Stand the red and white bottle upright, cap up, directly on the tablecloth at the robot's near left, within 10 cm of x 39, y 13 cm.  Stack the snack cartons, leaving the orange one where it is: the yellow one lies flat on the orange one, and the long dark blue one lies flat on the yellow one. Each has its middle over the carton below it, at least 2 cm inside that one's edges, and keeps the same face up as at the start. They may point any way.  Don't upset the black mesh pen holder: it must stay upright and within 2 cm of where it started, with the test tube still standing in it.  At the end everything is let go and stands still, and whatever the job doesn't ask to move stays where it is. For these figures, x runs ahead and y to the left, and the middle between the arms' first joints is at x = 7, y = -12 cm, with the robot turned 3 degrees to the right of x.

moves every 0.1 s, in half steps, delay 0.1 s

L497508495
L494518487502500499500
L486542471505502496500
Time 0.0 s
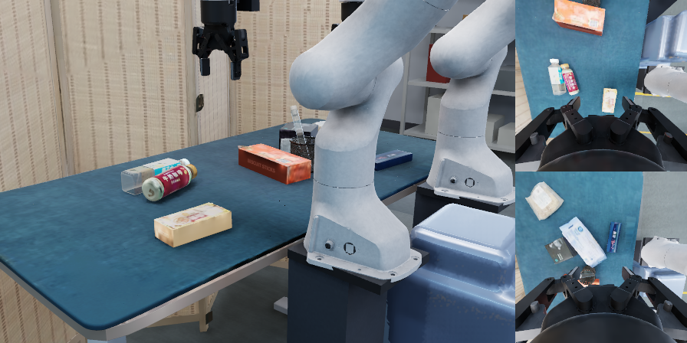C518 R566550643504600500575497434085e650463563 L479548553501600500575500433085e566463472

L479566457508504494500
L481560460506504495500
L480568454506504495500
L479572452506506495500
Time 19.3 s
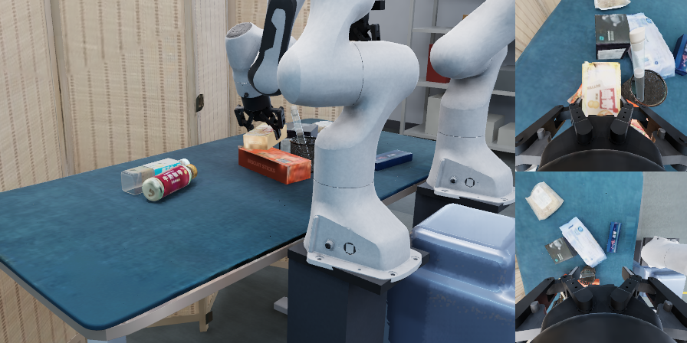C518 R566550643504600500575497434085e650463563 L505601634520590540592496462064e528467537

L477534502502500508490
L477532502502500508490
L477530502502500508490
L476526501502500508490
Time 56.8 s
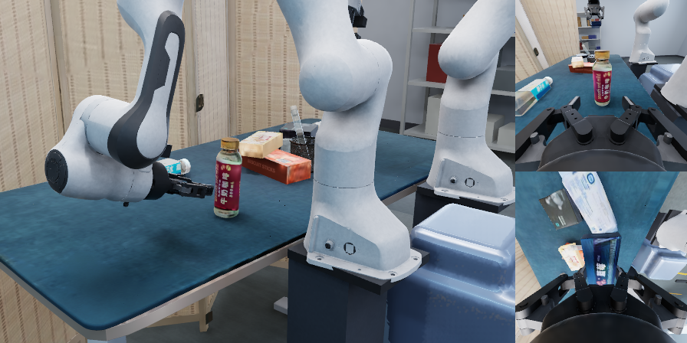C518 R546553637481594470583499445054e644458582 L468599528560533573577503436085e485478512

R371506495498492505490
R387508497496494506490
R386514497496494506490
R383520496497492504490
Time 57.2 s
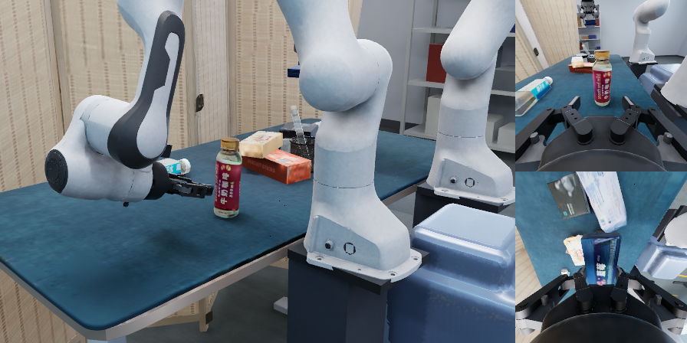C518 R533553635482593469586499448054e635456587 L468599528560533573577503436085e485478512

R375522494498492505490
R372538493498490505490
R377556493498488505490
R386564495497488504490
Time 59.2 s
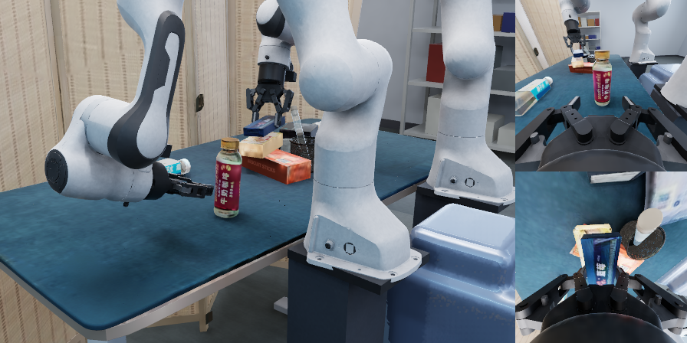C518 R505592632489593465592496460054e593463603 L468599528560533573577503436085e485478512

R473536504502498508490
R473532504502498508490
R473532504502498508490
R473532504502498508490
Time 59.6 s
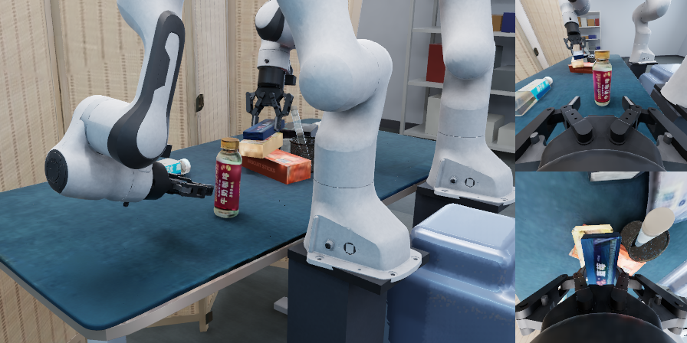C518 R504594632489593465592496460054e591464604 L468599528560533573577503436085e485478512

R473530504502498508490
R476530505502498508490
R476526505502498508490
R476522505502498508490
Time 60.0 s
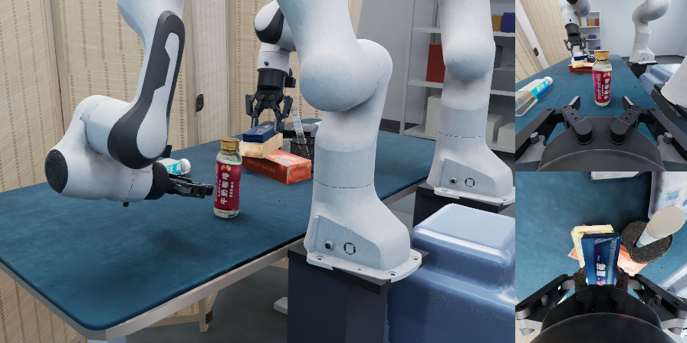C518 R504596632489593465592496461054e590464604 L468599528560533573577503436085e485478512

R476520505502498508490
R476520505502498508490
R479518503501498506490
R486514502
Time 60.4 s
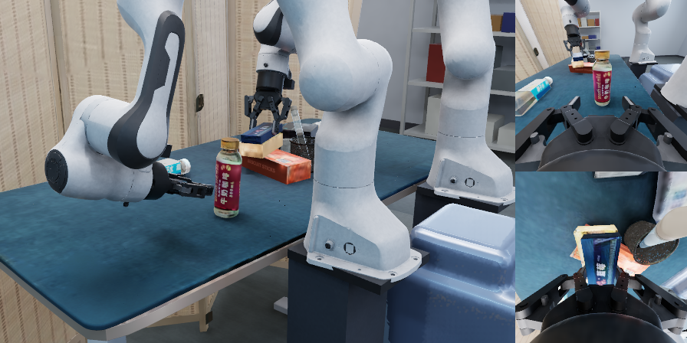C518 R502597633486593465592499461054e589465604 L468599528560533573577503436085e485478512

R491508500
R496502500
hold
hold
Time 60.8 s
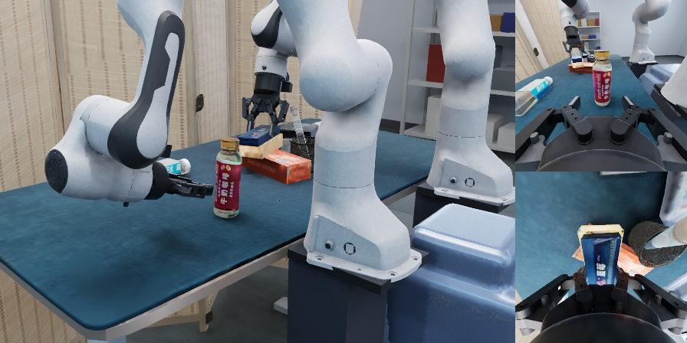C518 R501598633485593465592500461054e587466605 L468599528560533573577503436085e485478512

hold
hold
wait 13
R502500499500500500531
R502500499500500500531
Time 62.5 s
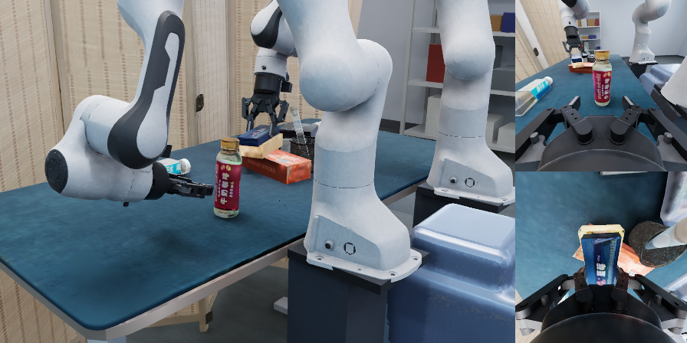C518 R501598633485593465592500461054e587466605 L468599528560533573577503436085e485478512

R502498499500500500531
R500496500500500500524
R500490500500500500515
R499484503500500500507
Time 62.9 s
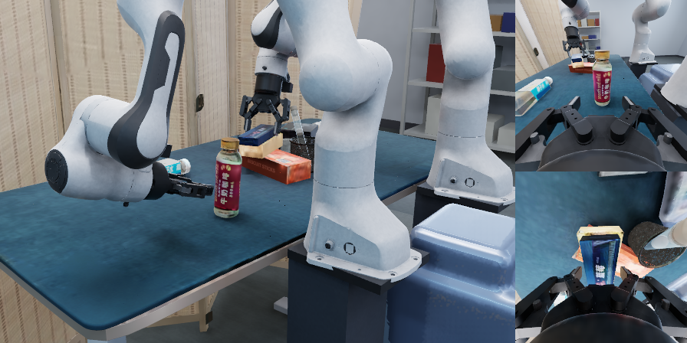C518 R501598633486593465592500461085e588466605 L468599528560533573577503436085e485478512

R502466508
R505446515
R509414524
R515390531
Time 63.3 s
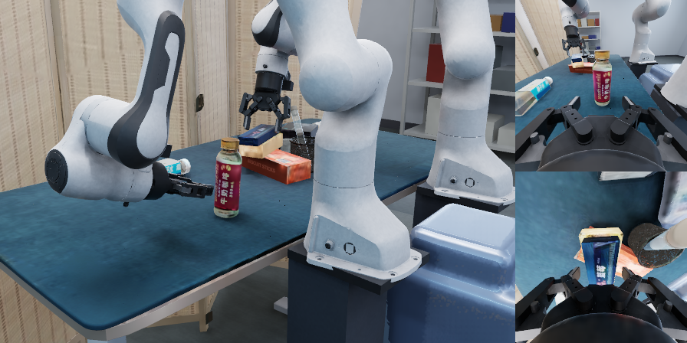C518 R502595635484593466592501461085e590465604 L468599528560533573577503436085e485478512

R518382533
R520384533
R518408524
R518430518
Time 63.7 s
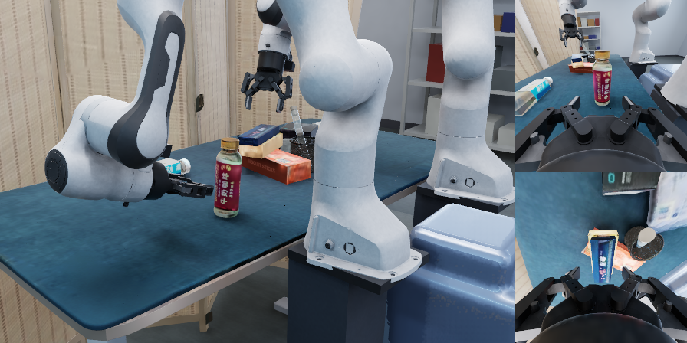C518 R503580640483592465592503462085e596461603 L468599528559533573577503436085e485478512

R514458511501500493500
R512476506501500493500
R510484502501500493500
R510486502501502493500
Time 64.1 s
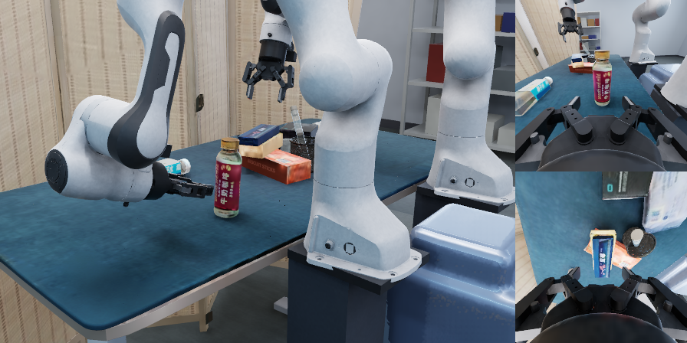C518 R503577641483592465592503462085e599460602 L468599528559533573577503436085e485478512

R510486502501502493500
R510486502501502493500
R505486502
R503488501
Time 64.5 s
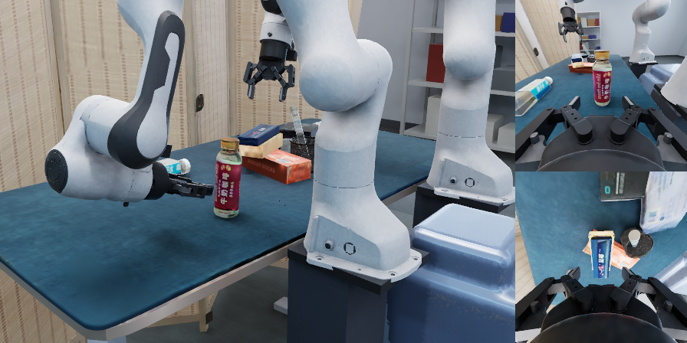C518 R505576641485593466592501462085e600460602 L468599528559533573577503436085e485478512

R500492500
hold
hold
hold
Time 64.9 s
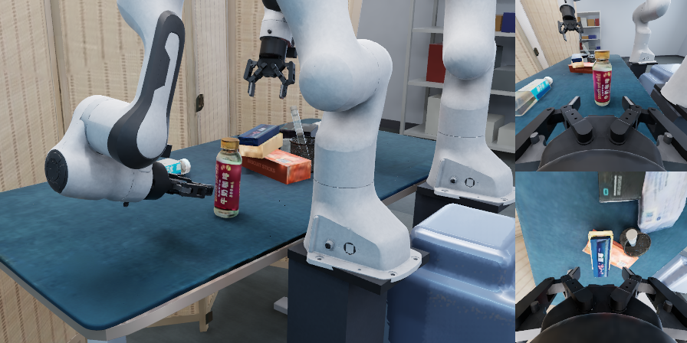C518 R505574641485593466592500461085e600460602 L468599528559533573577503436085e485478512

hold
hold
hold
hold
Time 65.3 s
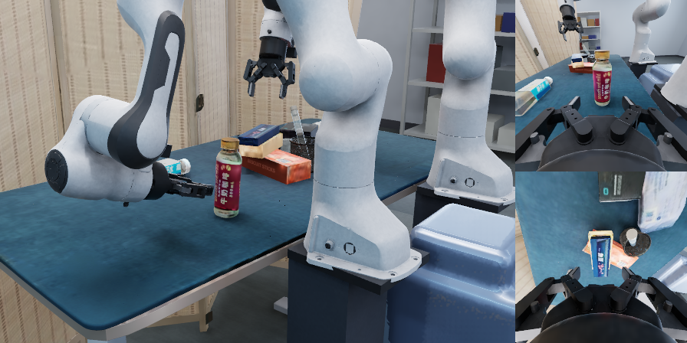C518 R505574641485593466592500461085e600460602 L468599528559533573577503436085e485478512

hold
hold
hold
hold
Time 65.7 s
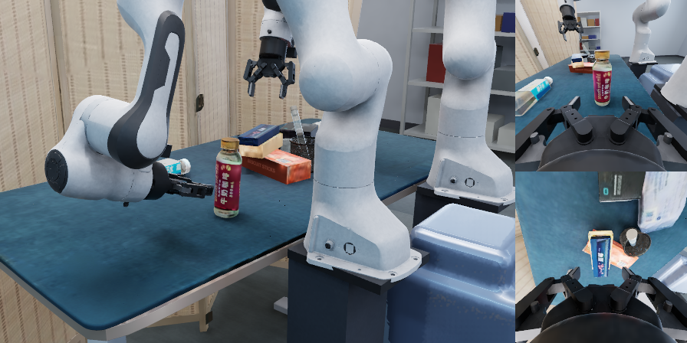C518 R505574641485593466592500461085e600460602 L468599528559533573577503436085e485478512

hold
hold
hold
hold
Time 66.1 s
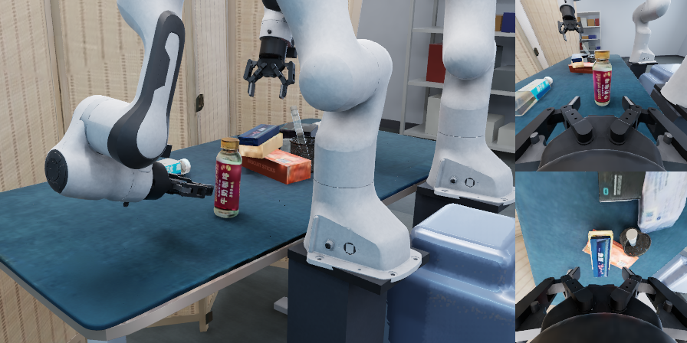C518 R505575641485593466592500461085e600460602 L468599528559533573577503436085e485478512

done
